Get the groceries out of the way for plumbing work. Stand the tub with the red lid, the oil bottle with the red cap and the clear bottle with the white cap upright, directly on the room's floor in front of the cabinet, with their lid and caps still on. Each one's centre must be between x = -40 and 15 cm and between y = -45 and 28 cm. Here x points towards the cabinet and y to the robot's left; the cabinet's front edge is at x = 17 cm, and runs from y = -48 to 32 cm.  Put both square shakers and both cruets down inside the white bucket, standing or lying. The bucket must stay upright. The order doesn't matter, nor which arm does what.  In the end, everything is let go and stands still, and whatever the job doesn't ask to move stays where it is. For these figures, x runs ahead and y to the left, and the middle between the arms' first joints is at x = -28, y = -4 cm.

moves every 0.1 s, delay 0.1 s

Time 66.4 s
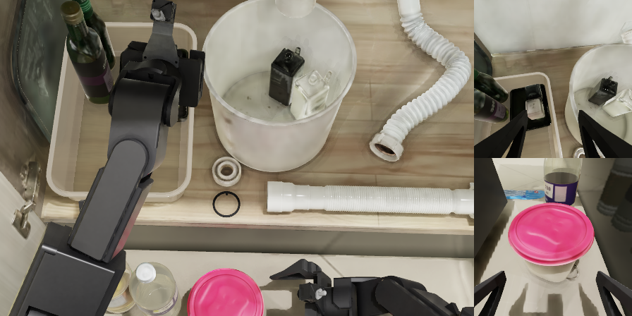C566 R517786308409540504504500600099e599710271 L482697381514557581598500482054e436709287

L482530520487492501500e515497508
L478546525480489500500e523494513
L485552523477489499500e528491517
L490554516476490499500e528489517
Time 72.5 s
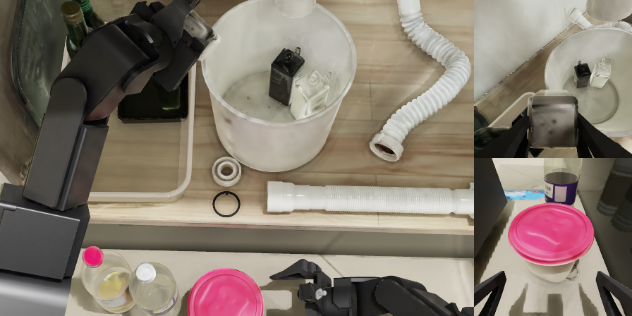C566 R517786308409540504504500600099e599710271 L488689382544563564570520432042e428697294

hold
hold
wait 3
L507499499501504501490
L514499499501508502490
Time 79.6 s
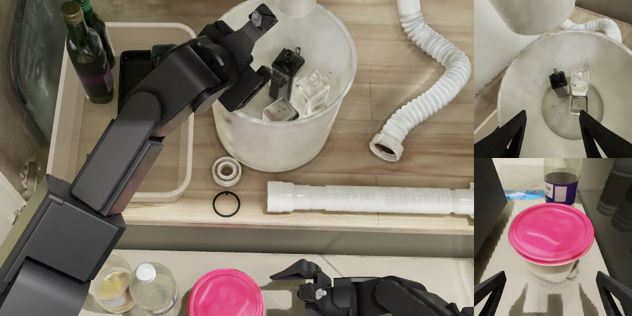C566 R517786308409540504504500600099e599710271 L509698379546565561566521428057e434695298

L438505545499470490500e497505495
L417514551498464488500e496506495
L417521541497467489500e497506494
L440521523496477493500e498505496
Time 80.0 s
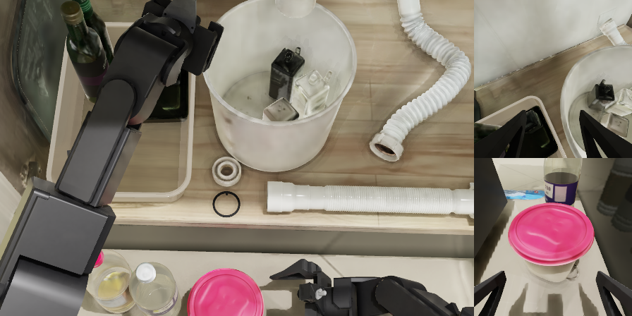C566 R517786308409540504504500600099e599710271 L486697396528558577591510459057e433696297

L474514509497490498500e500502498
L497506503
L502503501
L502503501
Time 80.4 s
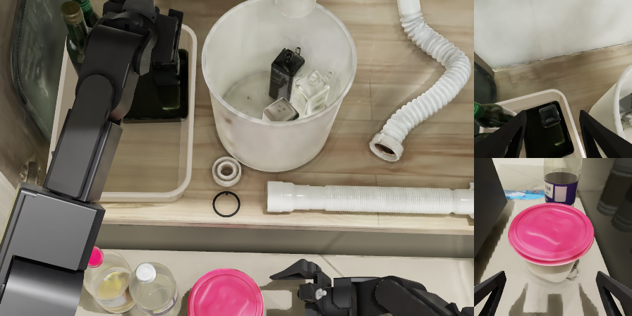C566 R517786308409540504504500600099e599710271 L474701400519559579596505474057e432698296

L503503501
L503503501
L501503501
L502501501
L503500501
L503499500
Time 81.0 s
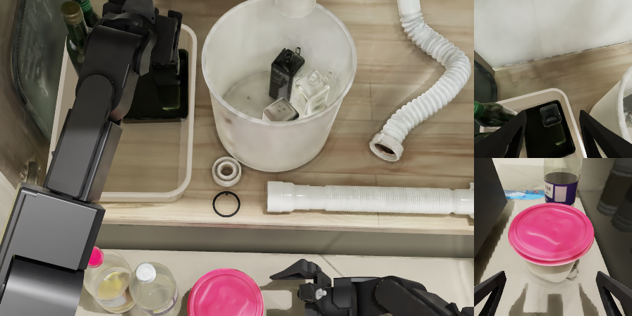C566 R517786308409540504504500600099e599710271 L473702400518560578596505474057e432698296

L503499500
L502499500
hold
hold
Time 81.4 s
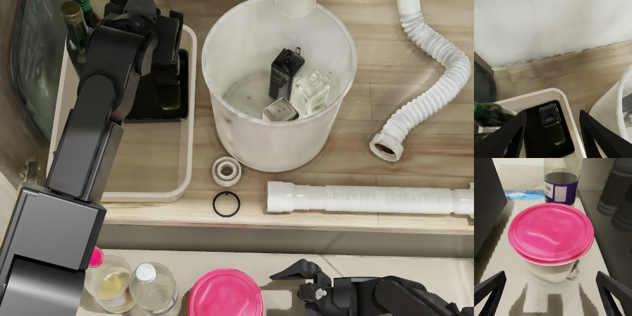C566 R517786308409540504504500600099e599710271 L474702400518560578596505474057e432698296

hold
L500506501498498499500e503500501
L499524504492492498500e509498505
L499547504485485497500e517496509
L498563501480481497500e522493512
L497562496480481498500e523491513
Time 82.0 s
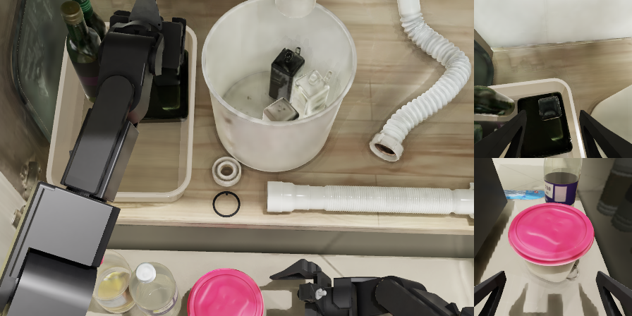C566 R517786308409540504504500600099e599710271 L473714401508569572599500489057e436697297

L494552493483483500500e520491511
L494533493489488501500e513493507
L496513497495495500500e506496504
L498500501
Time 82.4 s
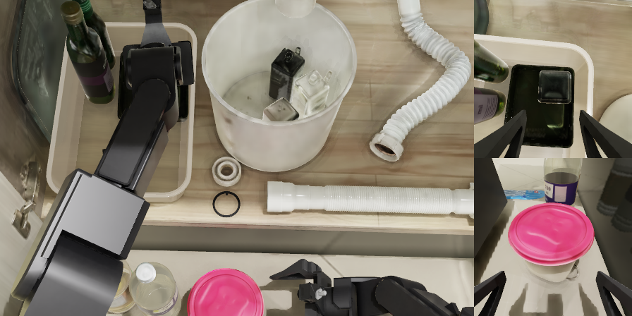C566 R517786308409540504504500600099e599710271 L472733398494581558600501509057e443695300

L498496503
L498496503
L499496502
L500497501
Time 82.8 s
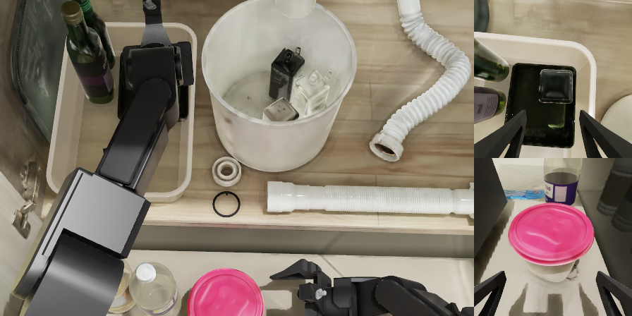C566 R517786308409540504504500600099e599710271 L471733399494582557600501509057e444695301

hold
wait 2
L501506507
L501512513500501500500
L500521515498501500500
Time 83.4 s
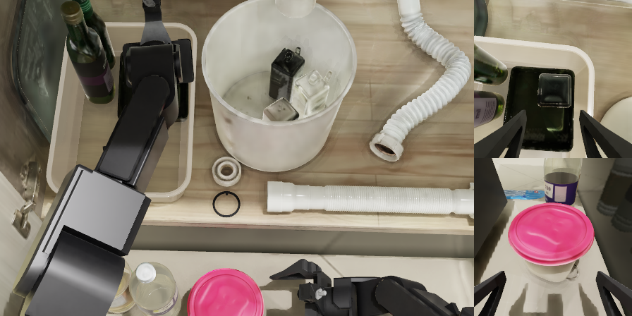C566 R517786308409540504504500600099e599710271 L472733401495581558600500509057e445693302

L498527515
L494527510496499501500
L494524504496499501500
L494518501497499501500
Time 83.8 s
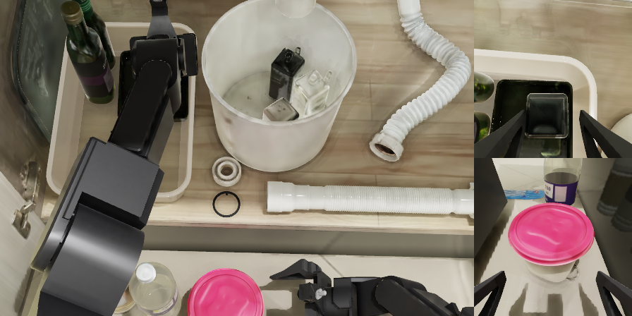C566 R517786308409540504504500600099e599710271 L473739407497581559600499506057e451685307

L495514499497498501500
L497508499498499500460
L500504499498500500460
L499503499499500500460
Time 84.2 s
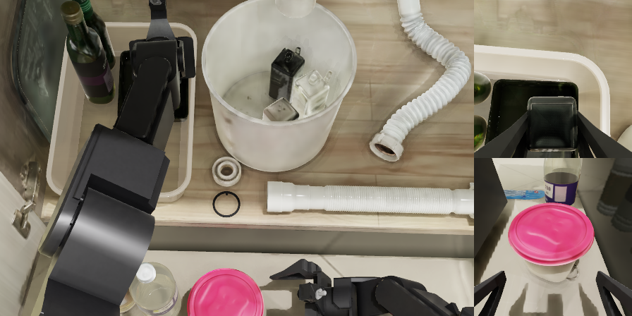C566 R517786308409540504504500600099e599710271 L472743408496582557600500507043e454680309

L499503498499499500460
L499503498500499500460
L500503499500500500460
L500488499
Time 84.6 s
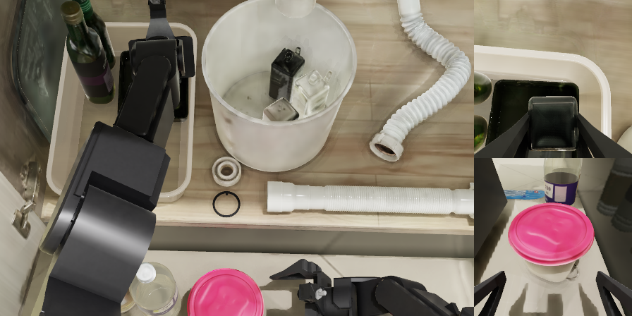C566 R517786308409540504504500600099e599710271 L472743408496582557600500508042e454680309

L499477497501500500490
L502455501507502500490
L499440500509501501490
L504430500513502499490
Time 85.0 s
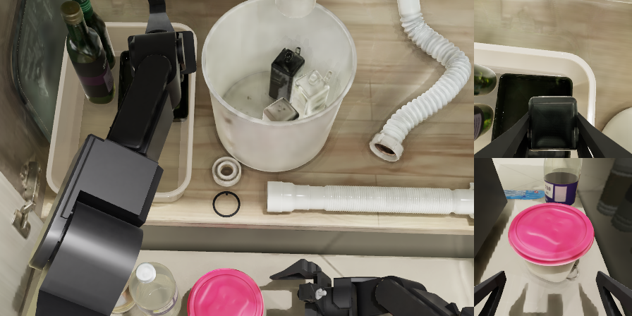C566 R517786308409540504504500600099e599710271 L472735405497584555600498509042e449686307

L510430497513503499490
L513432493513503498490
L514439490513503497490
L517443487513503497490
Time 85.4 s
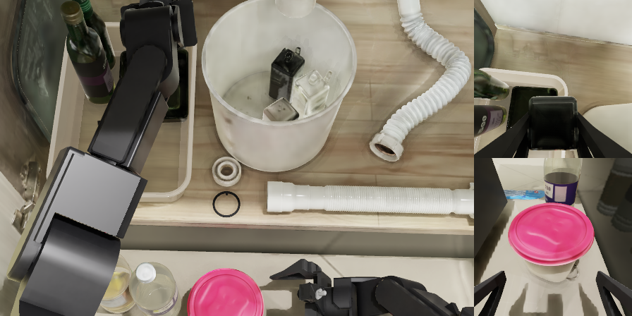C566 R517786308409540504504500600099e599710271 L476709404501575566600493506042e443689304

L519445485512503496490
L529452480511504494490
L536460475510504494490
L526480482506503496490
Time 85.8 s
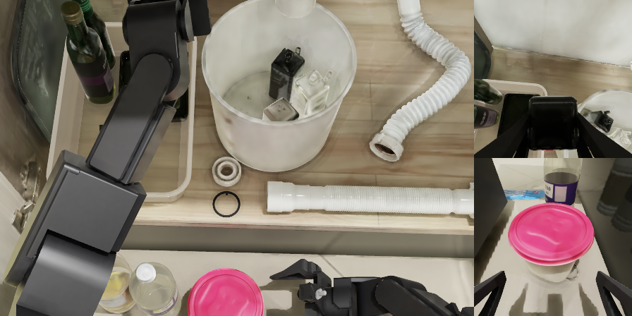C566 R517786308409540504504500600099e599710271 L484690397508565575599485502042e442690303

L517492491503503498490
L503499497
L499501498
L499501498
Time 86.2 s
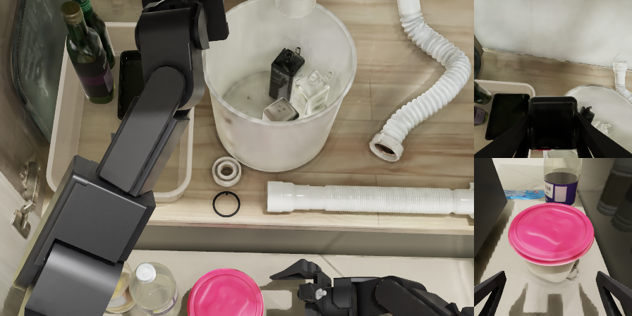C566 R517786308409540504504500600099e599710271 L490686394513563577598481499042e444692303

L499501498
hold
hold
L498500500
L498500501
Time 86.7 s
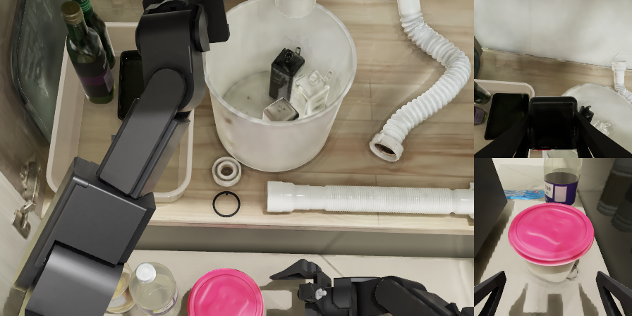C566 R517786308409540504504500600099e599710271 L490686393513562577598481499042e444692302

L498501500
L498501500
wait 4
L509501494499502497490
L519504488498504495490
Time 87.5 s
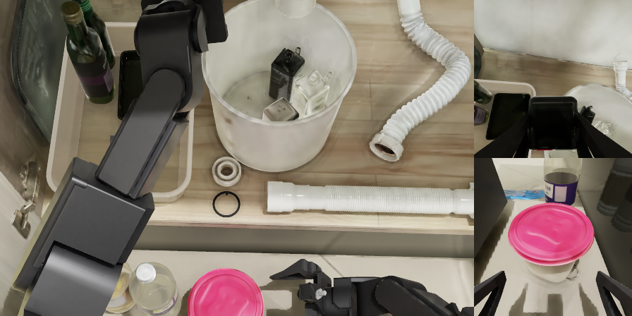C566 R517786308409540504504500600099e599710271 L490686393513563577598481499042e444693302

L527514485495504495490
L532523485492504496490
L536526486492504497490
L525518492495503498490
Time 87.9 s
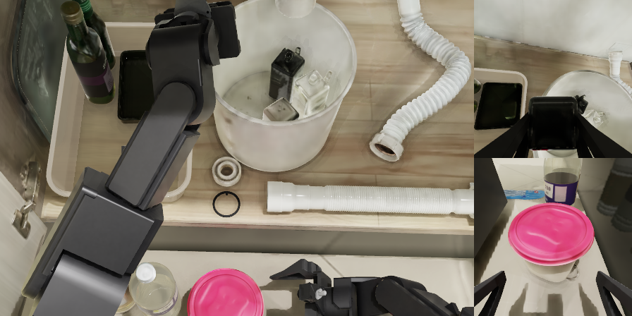C566 R517786308409540504504500600099e599710271 L496691388517567573597478497042e447696301

L521523497491503500490
L519531500486502502490e510487510
L521532501486502503490e511484511
L521524505488505506490
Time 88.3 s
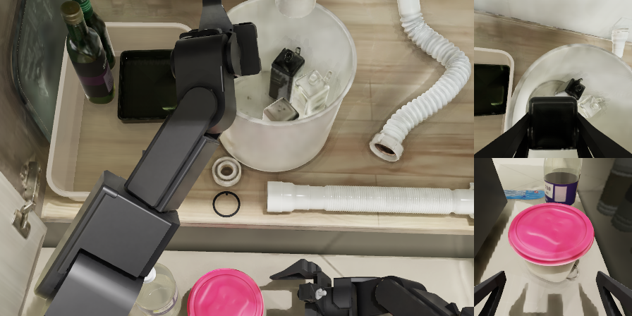C566 R517786308409540504504500600099e599710271 L503703386519577562598478498042e451696301

L520524508485506506490
L514518507489503504490
L512520505491505505490
L512526504489511507490e509475513
